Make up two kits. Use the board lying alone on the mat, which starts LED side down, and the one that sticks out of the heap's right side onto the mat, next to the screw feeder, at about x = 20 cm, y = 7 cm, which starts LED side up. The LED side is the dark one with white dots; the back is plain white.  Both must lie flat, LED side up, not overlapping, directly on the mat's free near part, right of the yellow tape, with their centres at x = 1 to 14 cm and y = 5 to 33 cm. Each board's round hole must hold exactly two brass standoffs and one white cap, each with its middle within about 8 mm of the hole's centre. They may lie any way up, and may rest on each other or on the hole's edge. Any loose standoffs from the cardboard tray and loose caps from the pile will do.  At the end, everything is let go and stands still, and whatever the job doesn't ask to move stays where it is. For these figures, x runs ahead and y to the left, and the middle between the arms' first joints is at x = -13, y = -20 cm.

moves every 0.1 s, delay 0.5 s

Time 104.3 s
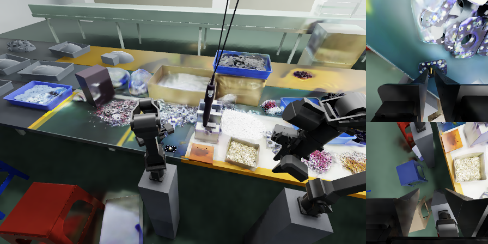C544 R570620325462593501545518588052 L464678394501600501586499552012

L500495500
hold
hold
hold
L502499500500501500500
L507498501500504500500
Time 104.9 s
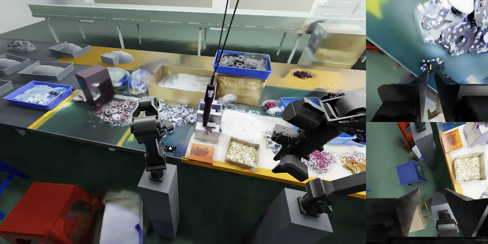C544 R570620325462593501545518588052 L464674394501600500586499552012

L514497501500509500500
L521496501501514500500
L526494500501518500500
L531493498501521500500
L535492495501523499500
L538492490501526499500
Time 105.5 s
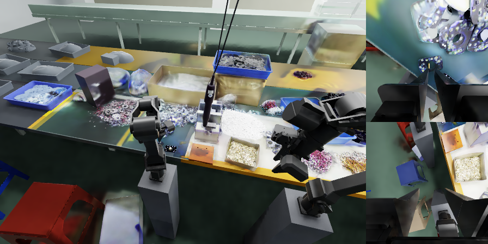C544 R570620325462593501545518588052 L466673394501600500589499547012

L539491486501527499500
L538491482501528499500
L536491478500528499500
L533491475500528499500
L530491473501527499500
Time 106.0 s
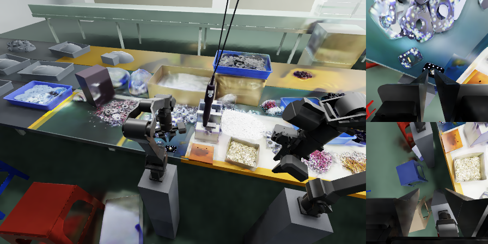C544 R570620325462593501545518588052 L482670392502600501599498512012

L525492472501525499500
L520492473500522499500
L515493476500519499500
L511494480500516499500
L508496484500512500500
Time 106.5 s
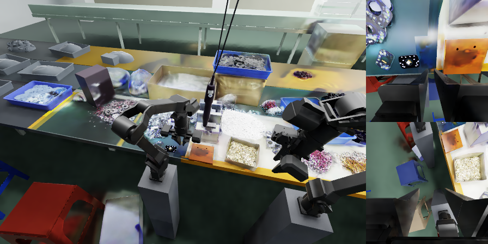C544 R570620325462593501545518588052 L499666381504600501593496463012

L504498491500507500500
L502499497
hold
hold
hold
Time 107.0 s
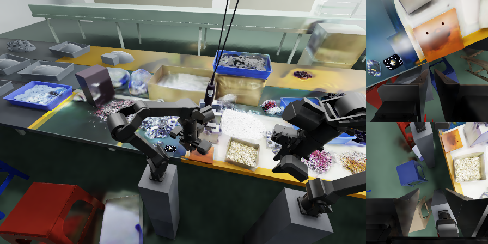C544 R570620325462593501545518588052 L506663370505600500577496436012

hold
L503498501500499500500
L510495503500497500500
L519491507500493500500
L529489510499490501500
L539488513499488501500
L547490514499486501500
L553493514499484501500
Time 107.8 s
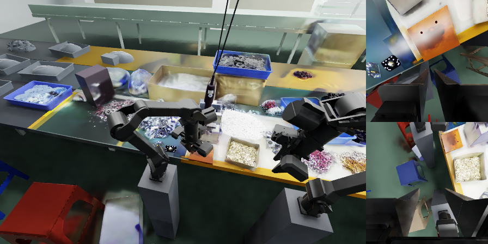C544 R570620325462593501545518588052 L508662370505600500576496435012

L557498514499484502500
L559504513500484502500
L558509511500483502500
L555514508500484501500
L551518506500485501500
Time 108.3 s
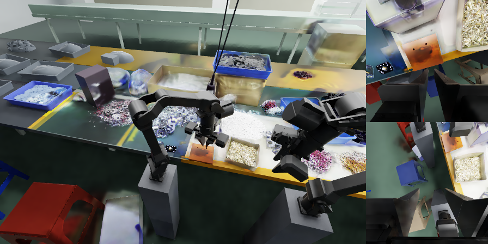C544 R570620325462593501545518588052 L528657376504600499588496453012

L544520503500487501500
L536520502500489501500
L526516501500492501500
L515510501500495501500
L505504500
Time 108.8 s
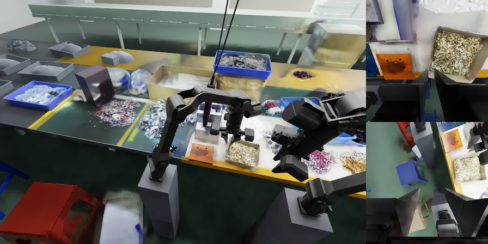C544 R570620325462593501545518588052 L556663381501600500598499479012

hold
hold
hold
hold
L500503501500499500500
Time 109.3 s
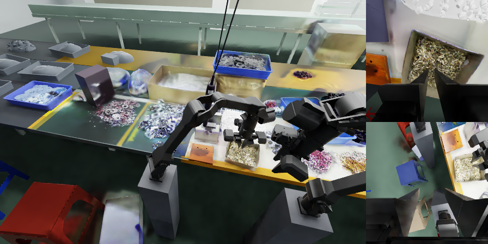C544 R570620325462593501545518588052 L568669382499600500600501491012

L500505501
L500506501500498500500
L500506500
L500505501
L500505501500499500500
L500505501
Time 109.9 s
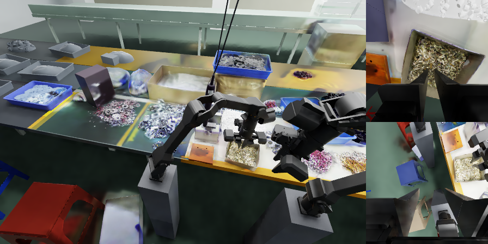C544 R570620325462593501545518588052 L568670382499600500600501492012

L500505501500498500500
L500505501
L499505501
L499506500
L500506499
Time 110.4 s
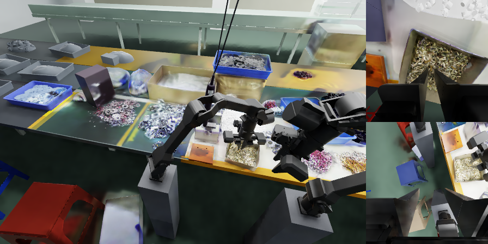C544 R570620325462593501545518588052 L568672382499600500600501494012

L500505499
L500502500
L499502500
L499502500
hold
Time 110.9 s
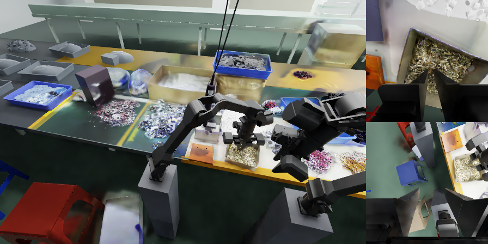C544 R570620325462593501545518588052 L568675383499600500600501496012

L499502500
hold
L500501500500500501495
L500500500500500501495
L499501500500500501495
hold
L498495500
L499488500
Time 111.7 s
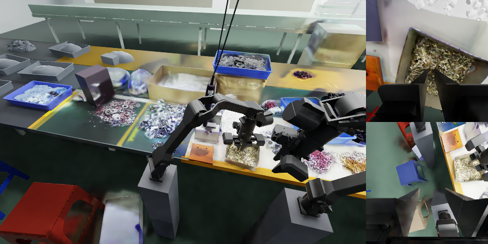C544 R570620325462593501545518588052 L568675383500600501600500496006

L499484500
L502488500500500499505
L502493501
L502497500
L502497500
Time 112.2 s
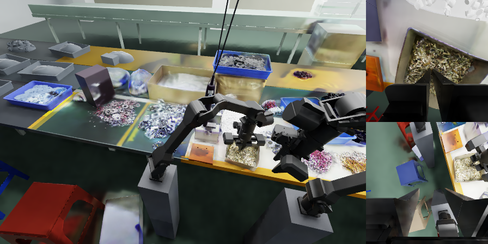C544 R570620325462593501545518588052 L567674383498600500600502496002

L502497500
L501498500
hold
hold
L498498500
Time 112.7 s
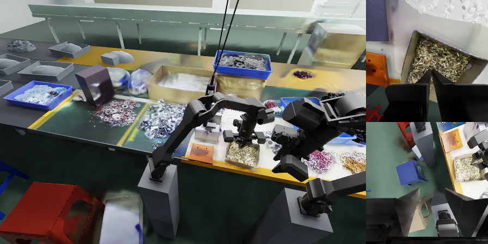C544 R570620325462593501545518588052 L567671383498600500600502496002

L490493499500503500500
L479487498500507500500
L468483497500510500500
L459482496500512500500
L450482493500514500500
L444484491500516500500
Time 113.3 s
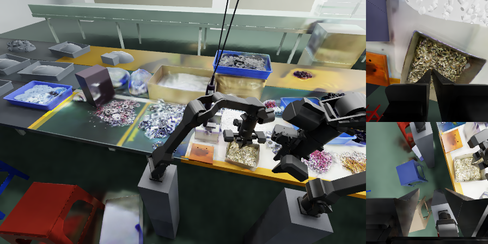C544 R570620325462593501545518588052 L566670383498600500600502495002

L440488489500517500500
L438494486500517500500
L439500485500517500500
L441505484500516500500
L447510485501515500500
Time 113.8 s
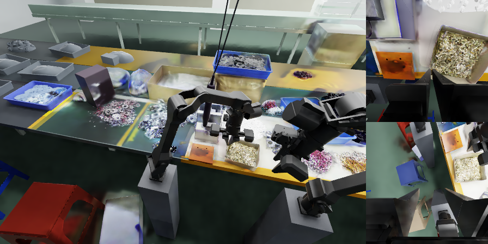C544 R570620325462593501545518588052 L545660380499600500596501473002

L454513485501513500500
L463514488500511500500
L473512491500508500500
L484507494500505500500
L494503498
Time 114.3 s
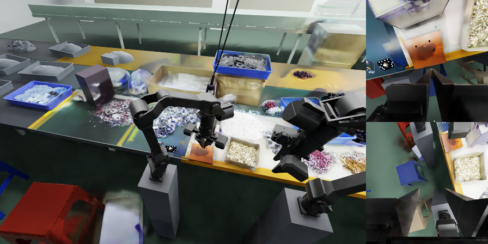C544 R570620325462593501545518588052 L516660372500600500585500447002

hold
hold
hold
hold
L499500501500499500500
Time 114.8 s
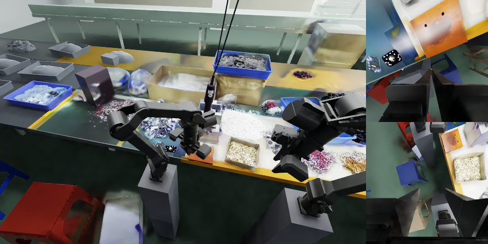C544 R570620325462593501545518588052 L504664368500600500578500438002

L498501505500496500500
L496502511500491500500
L493504517500487500500
L489506522500483500500
L486506525500480500500
L482507527500477500500
L477507528500474499500
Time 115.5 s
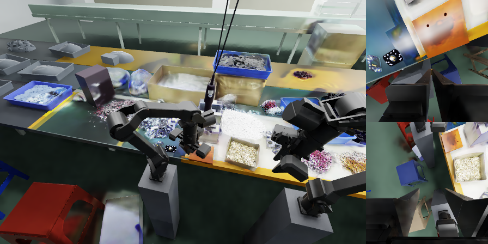C544 R570620325462593501545518588052 L503664370500600500581500442002

L473508527500473500500
L470508525499473500500
L467508522499473500500
L465508519500473499500
L464508515500474500500
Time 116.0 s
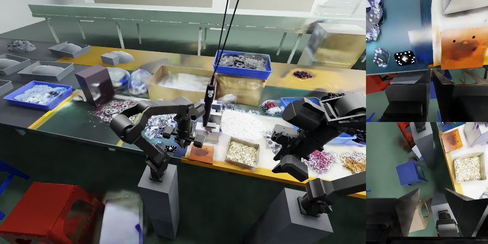C544 R570620325462593501545518588052 L495668382500600501597500475002

L465508511500476500500
L468507507500478500500
L472506505500481500500
L476505502500484500500
L482503501500489500500
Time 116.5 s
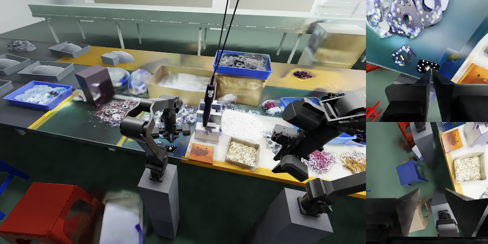C544 R570620325462593501545518588052 L479672393500600500598500522002

L490502500500493500500
L496501500
hold
hold
hold
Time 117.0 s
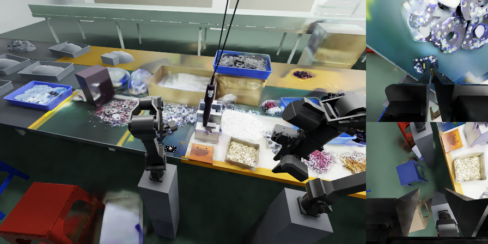C544 R570620325462593501545518588052 L466674395500600500587500550002

hold
L500502500
L500504500
L500504500
L500504500
L500505500
L500505500
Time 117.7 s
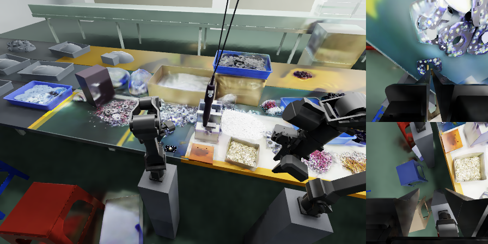C544 R570620325462593501545518588052 L465675395500600500586500552002

L501504500
L501503500
hold
hold
hold
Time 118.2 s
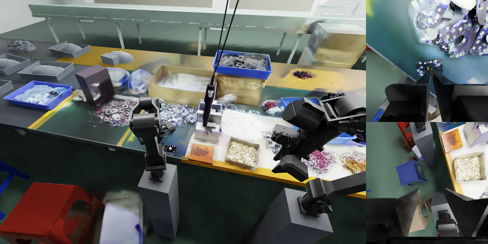C544 R570620325462593501545518588052 L465677395500600500586500552002

hold
L499500500500500500514
L500500500500501500511
L500500500500501500507
L500500500500500500495
L500500500500500500505
hold
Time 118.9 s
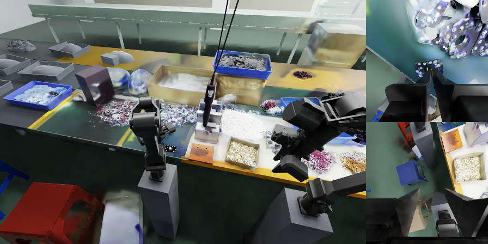C544 R570620325462593501545518588052 L465678395500600500585500552004

hold
hold
hold
hold
L500494500
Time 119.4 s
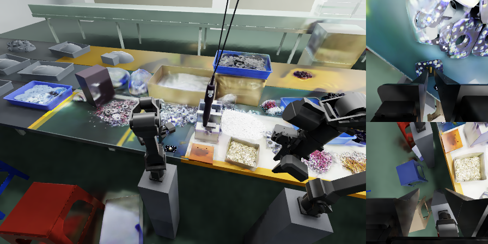C544 R570620325462593501545518588052 L465678395500600500586500552010

L500488500
L500485501
L500489500
L500495500
hold
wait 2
